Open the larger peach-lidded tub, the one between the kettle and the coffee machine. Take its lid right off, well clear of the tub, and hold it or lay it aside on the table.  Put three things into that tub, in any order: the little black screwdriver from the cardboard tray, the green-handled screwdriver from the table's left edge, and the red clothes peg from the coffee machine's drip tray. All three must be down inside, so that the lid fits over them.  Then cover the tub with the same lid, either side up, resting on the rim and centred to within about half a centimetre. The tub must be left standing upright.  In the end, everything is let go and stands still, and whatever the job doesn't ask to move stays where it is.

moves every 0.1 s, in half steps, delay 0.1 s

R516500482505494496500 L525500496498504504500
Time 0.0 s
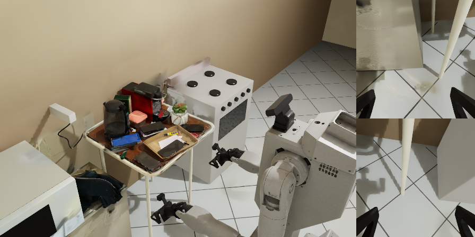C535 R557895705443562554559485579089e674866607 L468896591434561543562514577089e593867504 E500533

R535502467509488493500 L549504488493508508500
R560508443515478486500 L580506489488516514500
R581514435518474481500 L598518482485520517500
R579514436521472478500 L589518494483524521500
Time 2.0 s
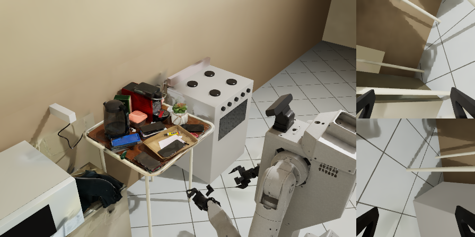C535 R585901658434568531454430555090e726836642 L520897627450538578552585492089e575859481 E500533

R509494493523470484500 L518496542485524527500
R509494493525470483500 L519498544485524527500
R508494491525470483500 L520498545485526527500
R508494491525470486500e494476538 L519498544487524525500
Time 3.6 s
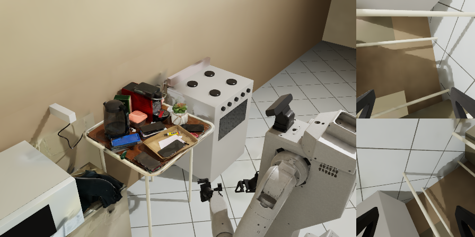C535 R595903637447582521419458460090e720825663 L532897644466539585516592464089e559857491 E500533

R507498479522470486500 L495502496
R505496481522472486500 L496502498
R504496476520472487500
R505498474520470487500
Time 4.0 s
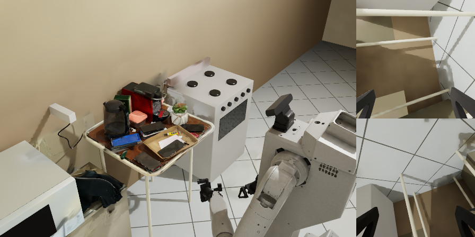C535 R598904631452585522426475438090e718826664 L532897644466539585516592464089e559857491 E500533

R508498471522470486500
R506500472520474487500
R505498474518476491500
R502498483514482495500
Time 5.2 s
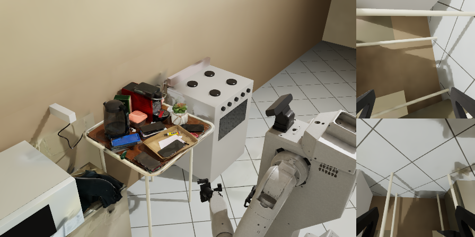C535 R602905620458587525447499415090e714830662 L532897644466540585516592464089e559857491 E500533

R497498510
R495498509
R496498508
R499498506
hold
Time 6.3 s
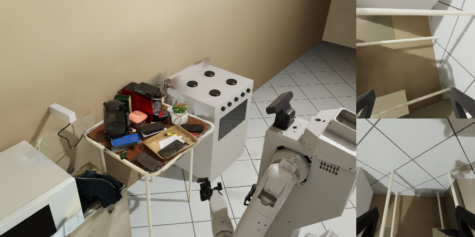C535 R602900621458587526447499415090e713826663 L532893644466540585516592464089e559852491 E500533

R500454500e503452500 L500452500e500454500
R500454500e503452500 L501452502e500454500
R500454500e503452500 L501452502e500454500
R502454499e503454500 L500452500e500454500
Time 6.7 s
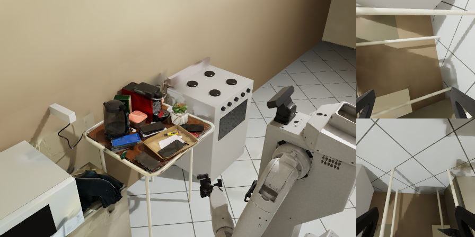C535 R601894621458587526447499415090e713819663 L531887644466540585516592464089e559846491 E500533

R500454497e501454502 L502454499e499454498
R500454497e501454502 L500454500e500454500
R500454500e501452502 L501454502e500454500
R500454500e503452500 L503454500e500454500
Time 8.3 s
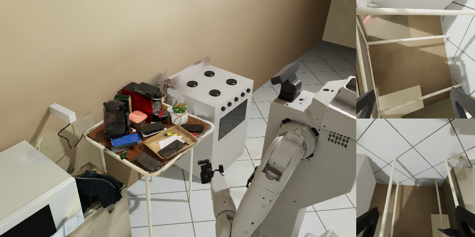C535 R601866621458587526447499415090e713791663 L531859644465540585516592464089e559818491 E500533

R500454500e502454499 L501454502e500454500
R500456497e500454500 L501452502e500454500
R500454497e500454500 L502452499e499454498
R500454500e501454502 L502454499e499454498
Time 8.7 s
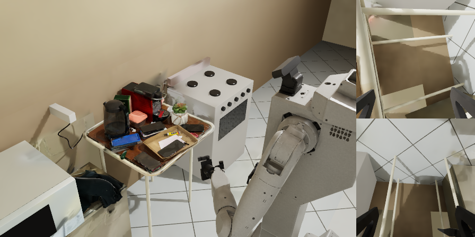C535 R601859621458587526447499415090e713784663 L531852644465540585516592464089e559811491 E500533

R500454500e503452500 L503454500e500454500
R502454499e503454500 L501454502e500454500
R502454499e503452500 L501454502e500454500
R502456499e501454502 L503454500e500456500
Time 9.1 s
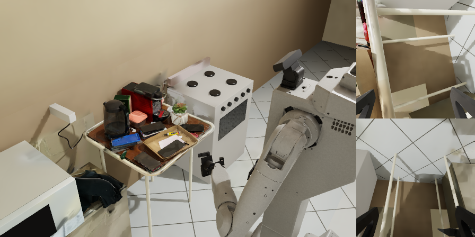C535 R601852621458587526447499415090e713777663 L531845644465540585516592464089e559804491 E500533

R502456499e500454500 L503452500e500454500
R500454500e502454499 L503454500e500454500
R500454500e502454499 L503454500e500454500
R500456497e500454500 L502454499e500454500
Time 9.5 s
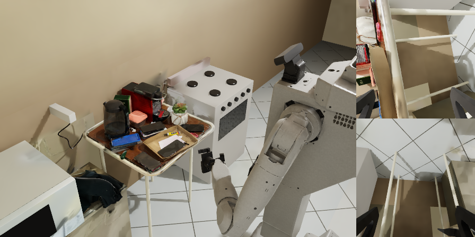C535 R601845621458587526447499415090e713770663 L531838644465540585516592464089e559797491 E500533

R502454499e501454502 L502454499e500454500
R502454499e501452502 L501454502e500454500
R502456499e503454500 L501454502e500454500
R500454500e502454499 L503454500e500454500
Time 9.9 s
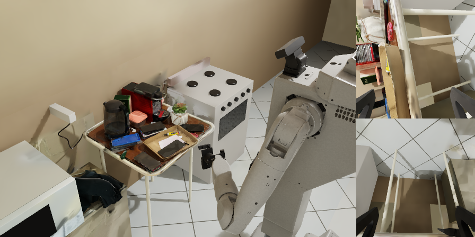C535 R601837621458587526447499415090e713763663 L531830644465540585516592464089e559789491 E500533

R502454499e500454500 L503452500e500454500
R502454499e501454502 L503452500e500454500
R499454498e500454500 L503454500e500454500
R502454499e502454499 L500454500e500454500
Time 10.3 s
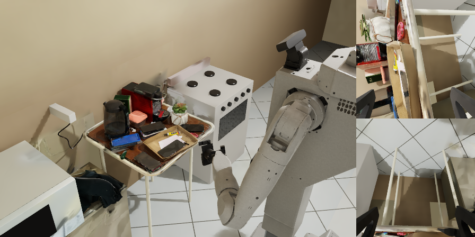C535 R601830621458587526447499415090e713756663 L531823644465540585516592464089e559782491 E500533

R502454499e502454499 L500454500e500454500
R502456499e501454502 L503454500e500454500
R500456497e500454500 L503454500e500454500
R500454500e500454500 L503454500e500454500
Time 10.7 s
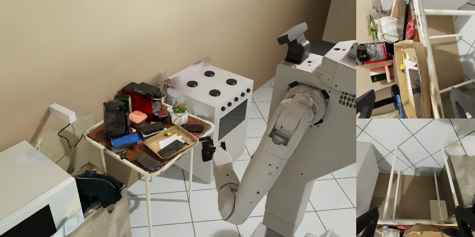C535 R601824621458587526447499415090e713749663 L531817644465540585516592464089e559776491 E500533

R500454500e503452500 L503454500e500454500
R502454499e501454502 L501454502e500454500
R502454499e500454500 L501454502e500454500
R502456499e502454499 L503454500e500454500
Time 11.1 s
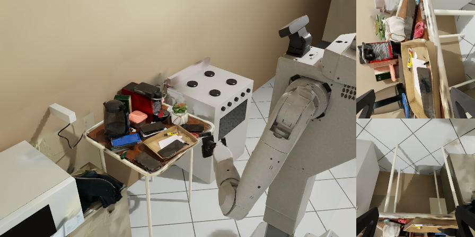C535 R601816621458587526447499415090e713742663 L531809644465540585516592464089e559768491 E500533

R502456499e502454499 L502452499e502454499
R502454499e500454500 L503452500e500454500
R500454500e501454502 L501454502e500454500
R500454500e500454500 L501452502e500454500
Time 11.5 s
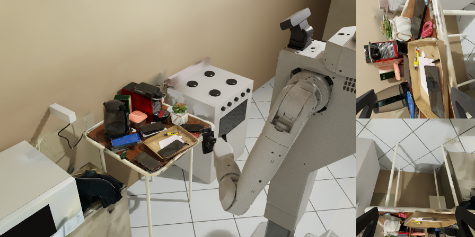C535 R601809621458587526447499415090e713735663 L531802644465540585516592464089e559761491 E500533

R500466497e500466500 L500466500e500466500
R500482497e500480500 L500480500e500480500
R500494500e502490499 L500492500e500492500
Re502494499 L502496499e500494500
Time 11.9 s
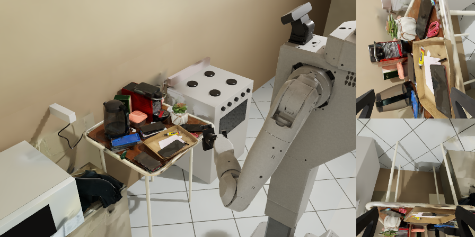C535 R601805621458587526447499415090e713731663 L532798644466540585516592464089e559757491 E500533

Re503494500 Le500496500
Re503494500 L500496500e500496500
L500496500
L500496500
L500496500
R500496500
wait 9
B505501500
B510502500
B514503500
B518504500
B519504500
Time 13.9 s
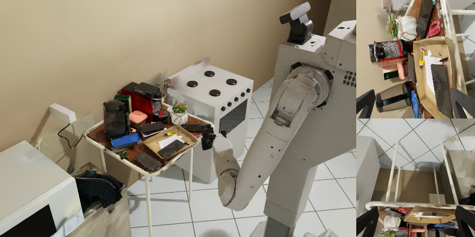C535 R600805622458587526447499415090e712731664 L530798645466540585516592464089e558757492 E500533

B520504500
B520504500
B520505500
B520505500
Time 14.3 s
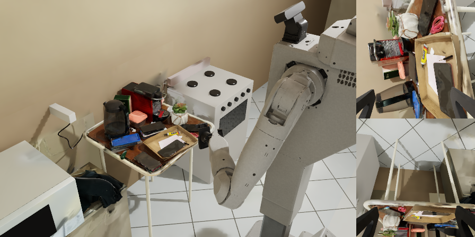C535 R595805624458587526447499415090e707731666 L526798647466540585516592464089e553757494 E500533

B520505500
B520505500
B519504500
B519504500
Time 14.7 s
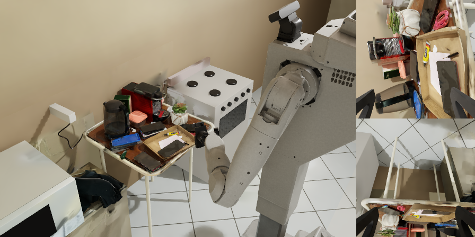C535 R591805626458587526447499415090e703731668 L521798649466540585516592464089e549757496 E500533

B519504500
B519505500
B520505500
B520505500
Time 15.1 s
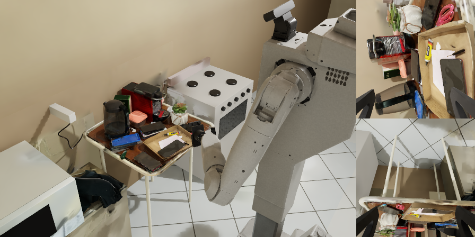C535 R587805628458587526447499415090e699731670 L517798652466540585516592464089e545757498 E500533

B520504500
B520504500
B520504500
B520505500
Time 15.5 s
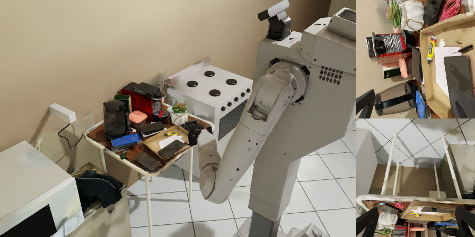C535 R582805631458587526447499415090e694731673 L512798654466540585516592464089e540757501 E500533

B519505500
B519505500
B519505500
B519504500
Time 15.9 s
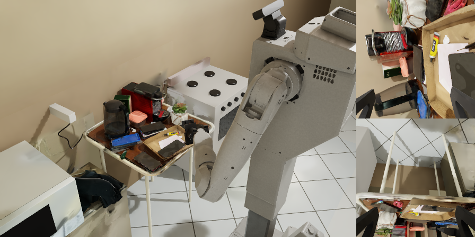C535 R578805633458587526447499415090e690731675 L508798656466540585516592464089e536757503 E500533

B520504500
B520504500
B520504500
B520505500
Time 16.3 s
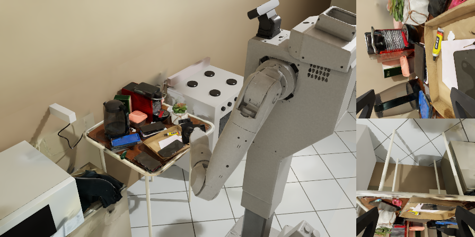C535 R573805635458587526447499415090e685731677 L503798659466540585516592464089e531757505 E500533

B520505500
B520505500
B519505500
B519504500
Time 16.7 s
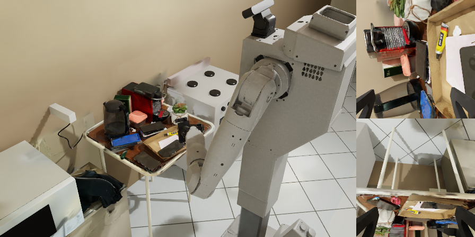C535 R569805637458587526447499415090e681731679 L499798661466540585516592464089e527757507 E500533

B519504500
B520504500
B520504500
B520505500
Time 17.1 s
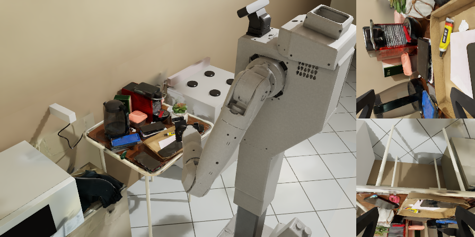C535 R564805640458587526447499415090e676731681 L495798663466540585516592464089e522757510 E500533

B520505500
B520505500
B520505500
B519504500
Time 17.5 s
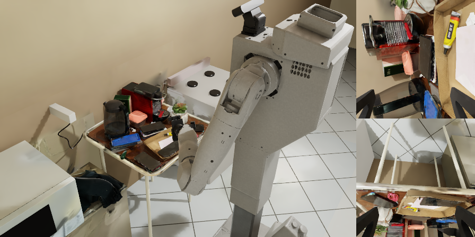C535 R559805642458587526447499415090e671731684 L490798665466540585516592464089e517757512 E500533

B519504500
B519504500
B519505500
B520505500
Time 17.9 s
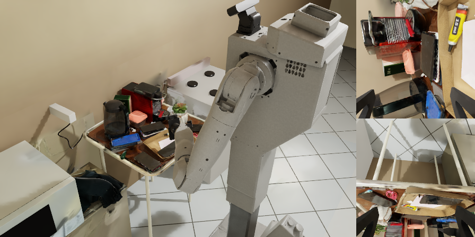C535 R556805644458587526447499415090e668731686 L486798667466540585516592464089e513757514 E500533

B520505500
B520505500
B520504500
B520504500
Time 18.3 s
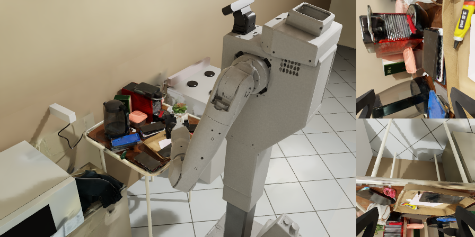C535 R551805646458587526447499415090e663731688 L481798669466540585516592464089e509757516 E500533

B520504500
B520504500
B520505500
B519505500
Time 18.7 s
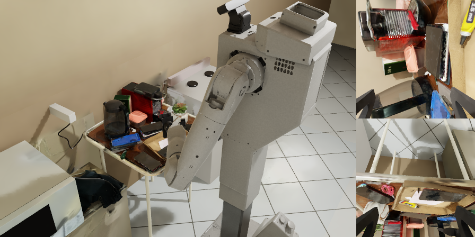C535 R547805649458587526447499415090e659731690 L477798672466540585516592464089e505757519 E500533

B519505500
B519505500
B519504500
B520504500
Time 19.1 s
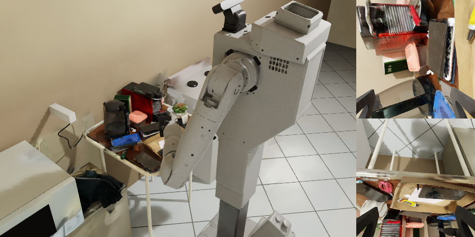C535 R542805651458587526447499415090e654731693 L472798674466540585516592464089e500757521 E500533

B520504500
B520504500
B520505500
B520505500
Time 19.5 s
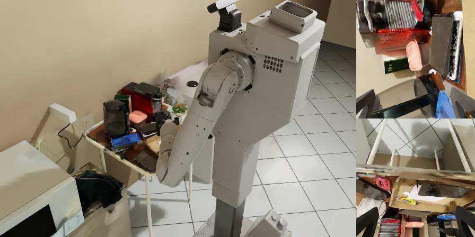C535 R538805653458587526447499415090e650731695 L468798676466540585516592464089e496757523 E500533

B519505500
B519505500
B519504500
B520504500
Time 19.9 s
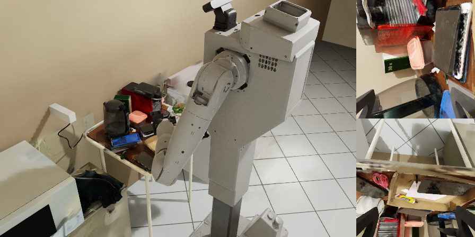C535 R533805655458587526447499415090e645731697 L464798678466540585516592464089e491757525 E500533

B520504500
B520505500
B520505500
B520505500
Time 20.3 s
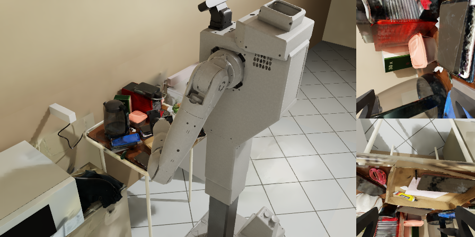C535 R529805657458587526447499415090e641731699 L459798681466540585516592464089e487757527 E500533

B519504500
B519504500
B519504500
B520505500
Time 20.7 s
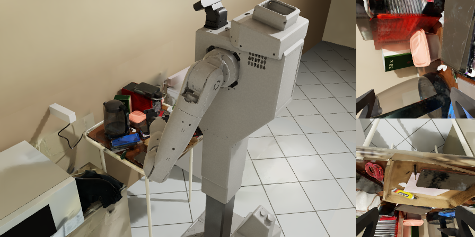C535 R524805660458587526447499415090e636731701 L455798683466540585516592464089e482757530 E500533

B520505500
B520505500
B515504500
B510502500
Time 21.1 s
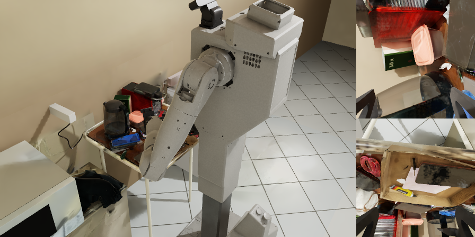C535 R520805662458587526447499415090e632731703 L450798685466540585516592464089e478757532 E500533

B505501500
hold
hold
hold
